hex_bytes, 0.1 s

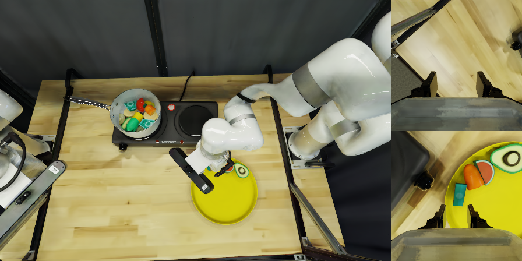R 56 808 225, -1 100 -1, 66 0 -75, 35. L -395 600 111, 0 100 0, 57 0 82, 59. Camera 886, 1 91 40, 100 -1 0

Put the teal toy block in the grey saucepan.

81180D8797FC8078039E3800800800800800800541
